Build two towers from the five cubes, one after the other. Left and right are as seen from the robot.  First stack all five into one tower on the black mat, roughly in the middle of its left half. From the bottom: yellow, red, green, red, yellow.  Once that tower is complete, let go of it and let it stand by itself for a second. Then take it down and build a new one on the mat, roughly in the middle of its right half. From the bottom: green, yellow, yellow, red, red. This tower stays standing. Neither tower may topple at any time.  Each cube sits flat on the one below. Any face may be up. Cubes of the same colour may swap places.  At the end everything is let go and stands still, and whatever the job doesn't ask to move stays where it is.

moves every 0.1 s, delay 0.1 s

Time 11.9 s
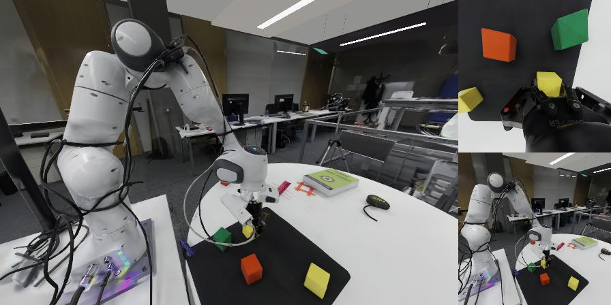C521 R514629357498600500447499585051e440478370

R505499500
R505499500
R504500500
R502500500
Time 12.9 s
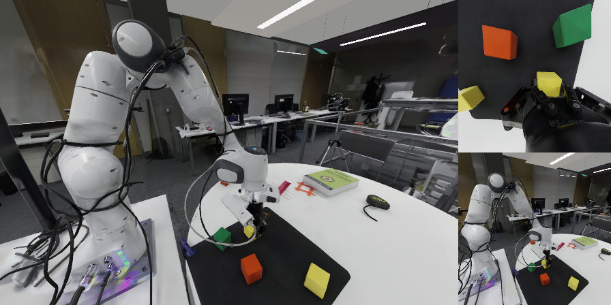C521 R516629357500600500447500585051e441478370

R502511500
R502512499
R502509499500500500518
R502506499500500500518
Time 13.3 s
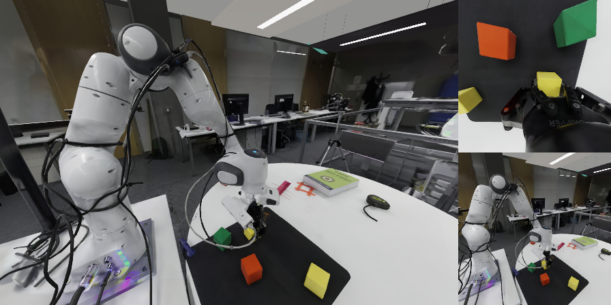C521 R516632357500600500448499585051e442480371

R502502500500500500537
R501500499500500500531
R500487499500500500522
R500475498500500500512
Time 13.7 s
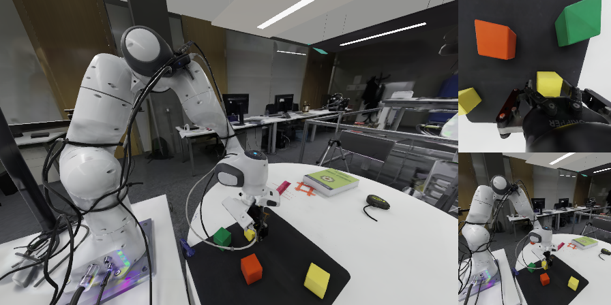C521 R516633357500600501448499585079e443480371

R498455490500502500500
R493438485500503501500
R484444476502506503500
R475457470504508504500
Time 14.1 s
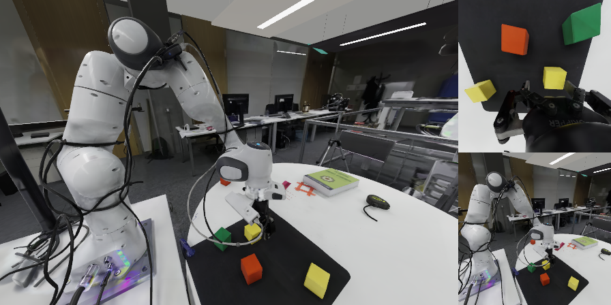C521 R521623352503600497448504585087e439477368

R470471464504509504500
R472484475503507504500
R473495476503506504500
R475502478503506504500
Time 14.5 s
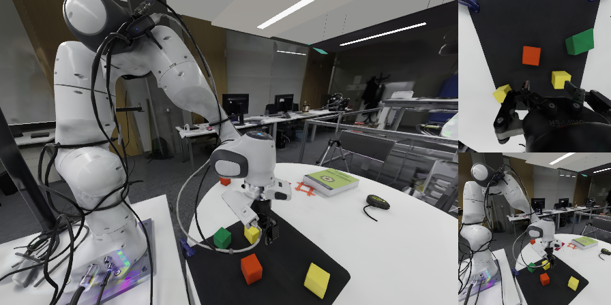C521 R518613340503600498454503589087e433470358

R477506473502506504500
R480506472502505503500
R484504480502504503500
R487506486502503502500
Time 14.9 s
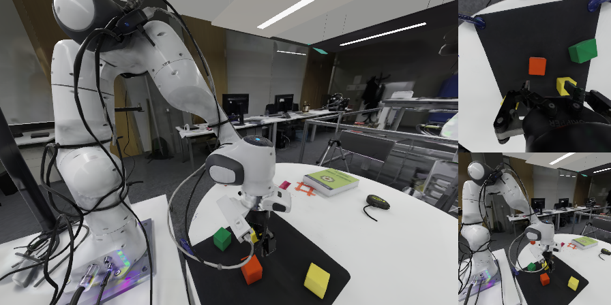C521 R515615332501600499459501591087e433470355

R489508491501502502500
R489510492
R490512492
R491512493500501502500
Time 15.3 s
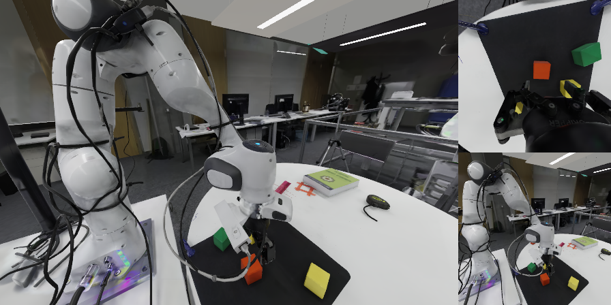C521 R513616328501600500461500592087e434470355

R492511492
R493510492500502501500
R494509493
R495507494
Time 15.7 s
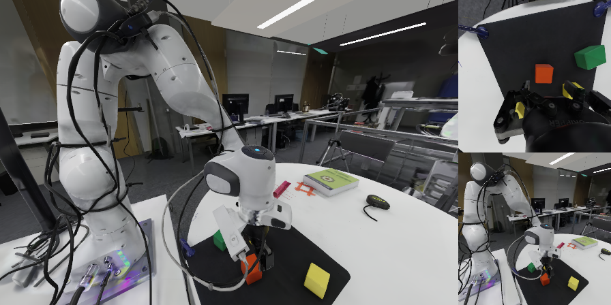C521 R512619326500600501463500593087e436471355

R495505497
R496503499
R497502500
R497502501
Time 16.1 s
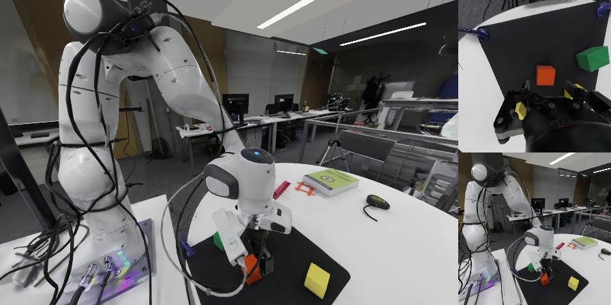C521 R512620324500600500463500593087e437472356

R497502501
R497502500
R497502500
R497501500
R498501500
R498500501
hold
Re498496485
Re497493470
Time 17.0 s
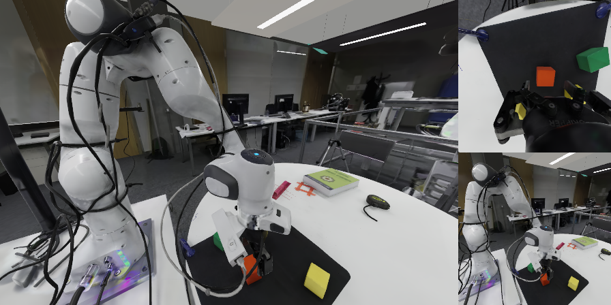C521 R511620324499600500463500593087e437472355

R500498500e494491457
R501493500
R501490500
R500491502
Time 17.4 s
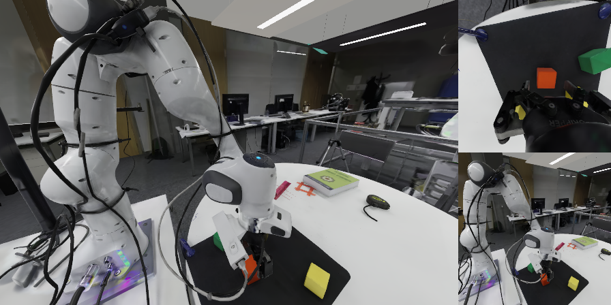C521 R511622323499600500463499593087e438471348

R498497505
R498502505
R498505501
R499505498
